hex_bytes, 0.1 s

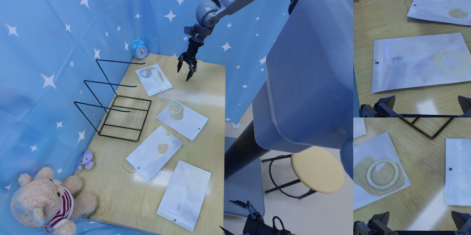R 31 645 635, -32 90 -31, -53 10 84, 88. L 173 662 -9, -60 71 36, 51 0 86, 89. Camera 764, 0 87 50, 100 0 0

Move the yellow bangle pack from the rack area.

89C7948C684275C66600B800800800800800800000
